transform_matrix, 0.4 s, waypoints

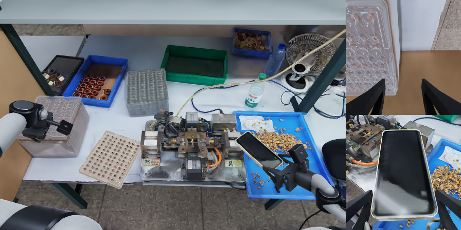R 355 -311 194, 70 50 -50, 58 -81 0, 77. L 457 531 195, 0 37 -93, -100 1 0, 44. Camera 19 29 877, 62 1 -78, 1 -100 0
right matrix: 0.407 0.583 0.704 0.355 0.291 -0.813 0.505 -0.311 0.866 0.000 -0.500 0.194; gripper: 0.077
left matrix: -0.008 -1.000 -0.002 0.457 -0.928 0.007 0.372 0.531 -0.372 0.004 -0.928 0.195; gripper: 0.044

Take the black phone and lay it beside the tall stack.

right matrix: 0.232 0.896 0.378 0.362 0.439 -0.443 0.782 -0.145 0.868 -0.015 -0.496 0.205; gripper: 0.055
left matrix: 0.003 -1.000 0.002 0.414 -0.925 -0.002 0.381 0.467 -0.381 -0.003 -0.925 0.211; gripper: 0.090
